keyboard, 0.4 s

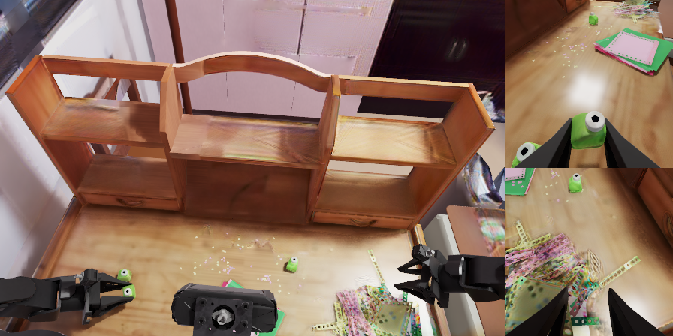R 357 761 293, -61 74 27, 41 1 91, 40. L -270 805 272, 88 41 24, 27 -1 -96, 29. Camera 859, 2 78 62, 100 -2 0

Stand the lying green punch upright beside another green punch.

L> a1 f16 s2 l1 x11
